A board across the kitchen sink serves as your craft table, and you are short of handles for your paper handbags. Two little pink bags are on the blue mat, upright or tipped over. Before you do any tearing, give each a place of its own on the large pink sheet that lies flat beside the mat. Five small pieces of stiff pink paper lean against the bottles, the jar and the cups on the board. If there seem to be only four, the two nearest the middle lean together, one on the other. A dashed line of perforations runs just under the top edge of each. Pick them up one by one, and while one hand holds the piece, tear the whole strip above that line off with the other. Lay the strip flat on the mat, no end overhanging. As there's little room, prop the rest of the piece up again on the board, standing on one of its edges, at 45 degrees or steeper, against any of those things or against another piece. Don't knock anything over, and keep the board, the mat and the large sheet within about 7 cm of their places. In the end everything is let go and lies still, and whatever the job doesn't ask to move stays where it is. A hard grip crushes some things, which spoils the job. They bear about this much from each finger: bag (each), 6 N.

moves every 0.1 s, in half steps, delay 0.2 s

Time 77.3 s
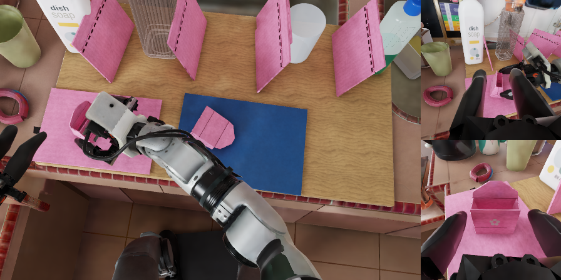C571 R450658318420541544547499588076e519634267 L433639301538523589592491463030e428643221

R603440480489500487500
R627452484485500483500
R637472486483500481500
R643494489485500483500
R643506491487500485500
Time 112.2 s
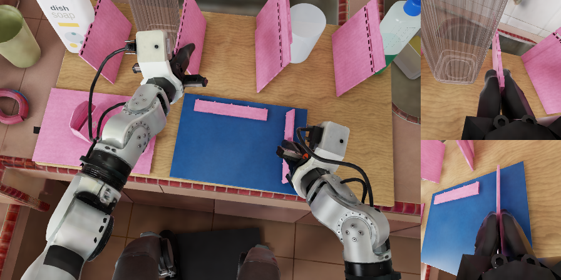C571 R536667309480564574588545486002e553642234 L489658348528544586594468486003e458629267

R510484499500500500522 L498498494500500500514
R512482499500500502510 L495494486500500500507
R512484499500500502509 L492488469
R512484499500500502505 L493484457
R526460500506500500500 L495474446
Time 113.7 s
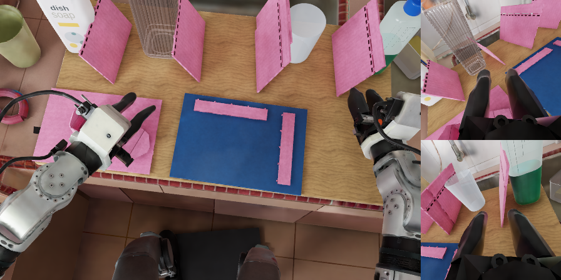C571 R566651327492527596593536498025e558637240 L471646317552532580574531440020e421631245

R504496502 L490500503
R504496502 L490500503
R504496502 L490502503
R504496500 L490500503
R504498500 L492498504
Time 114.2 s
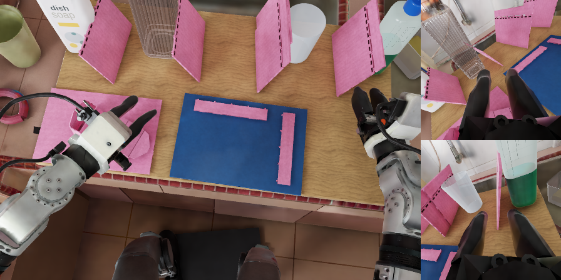C571 R567652327492526596594535498025e558637241 L472645316554530578571534438020e420630244

L494500504
hold
hold
hold
hold
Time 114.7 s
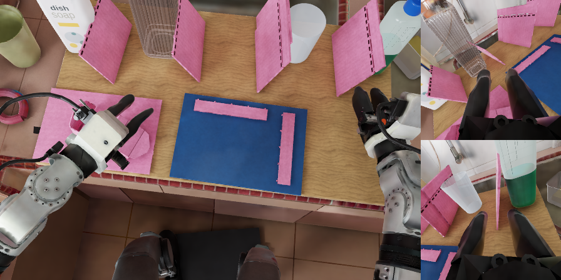C571 R568652327493526596594535498025e557637242 L471645316553530579572534439020e420630243

R501502518500506498500
R502506534500512498500
R501514546498510498500
R497526546494504500500
R497528544
R496530540
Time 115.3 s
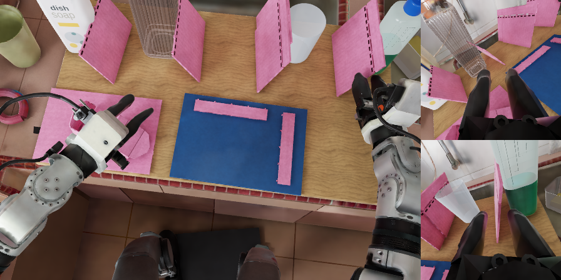C571 R568651334498524597594534494025e555636247 L471645316553530579572534439020e420630243

R494526526
R493522516
R492516506498498500475
R490510505500496500475
R490506503500496500489
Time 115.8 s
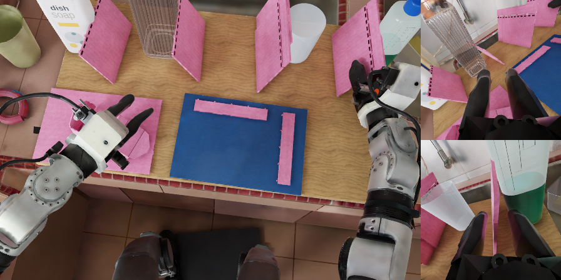C571 R569654341499526597594534492018e553634256 L471645316553530579572534439020e420630243

R492510500
R492510500
R492508500
R492510500
R492508500
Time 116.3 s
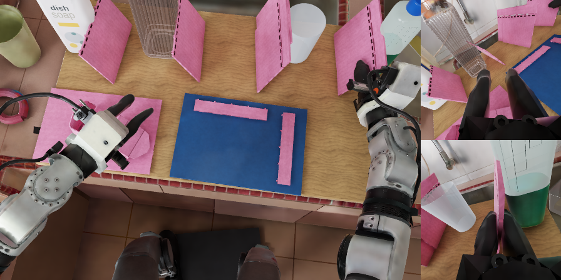C571 R568654341498524597594534494003e552633256 L471645316553530579572534439020e420630243

R494508500
R494508500
R496508498
R498508498
R498506498
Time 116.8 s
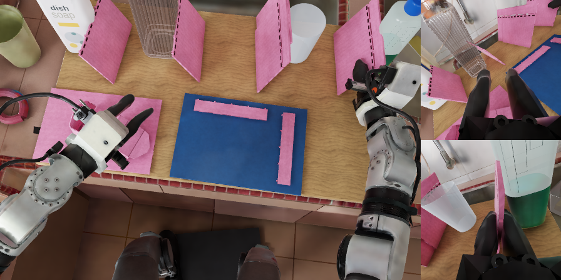C571 R568654341498524597594534494003e552634256 L471645316553530579572534439020e420630243

R498506498
R498504498
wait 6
R492484496
R482466493
R472450468504500496498
R469432448513502491498
R463410420525502483498
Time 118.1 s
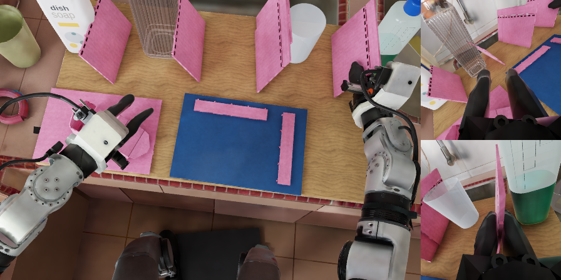C571 R566653339498528596594532493003e553635252 L471645316553530579572534439020e420630243

R458390405535502480498
R448370401542494464498
R438362406543486450498
R426374437536472426498
R418386467531462410498
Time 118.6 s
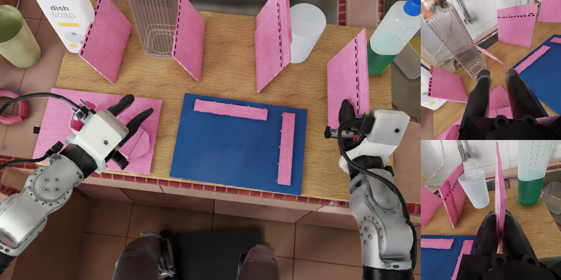C571 R555642315499520598599512498003e557637231 L471645316553530579572534439020e420630243

R412410493524454401498
R412434501516452401498
R403452506522444407498 L507484478525522526500
R393466508527436413498 L513468457549546549500
R383486507536426428498 L524456439568560562505
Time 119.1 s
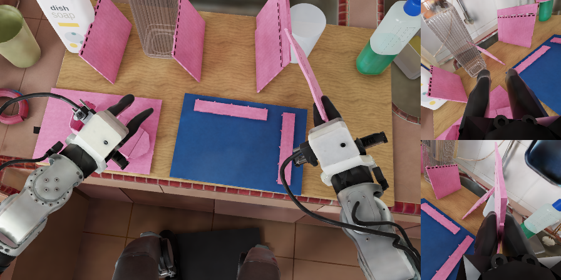C571 R536625312476516596577443529003e566626231 L470644316554529579569539439020e418628242

R379500507540420438498 L532456434573564560505
R384522503539416458498 L532458434575562557510
R390534497538414472498 L528460434575560555508
R398542494533416482498 L519472449558544542507
R404542490531418484498 L512478467542530527500
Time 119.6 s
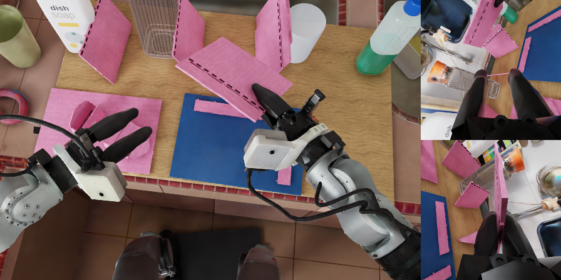C571 R510626315432510573527411537003e566622245 L474633304575519563513589457032e413620239

R433532488523438487498 L507486484521516511500
R461524488517458489498 L502492496510506505500
R487506489510478495498 L498496502
R494488494508488500498 L498496504
R500478496506494504498 L498496504
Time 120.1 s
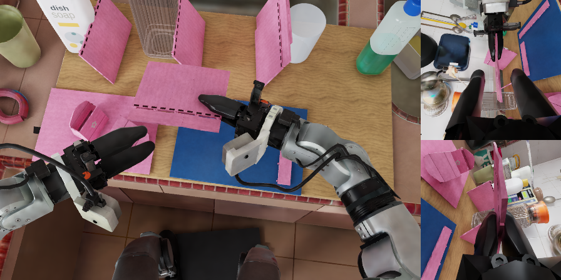C571 R496636314410509542504405530003e557627258 L476630300581518556497596474035e412617238

R498474498506494504498 L498498504
R498472498508494504498
R498472498508496504498
R500478500506498504498
R502482502
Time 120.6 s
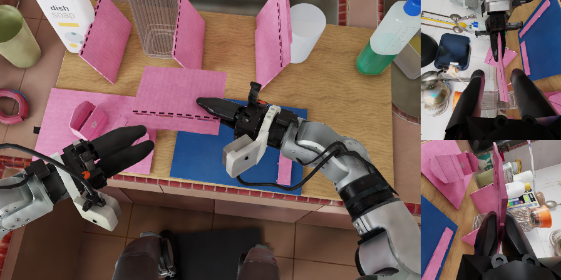C571 R495635313409509540503404529003e556627258 L476630300581517556497597474035e412617238

R502490500
R502494502
R502496502
hold
hold
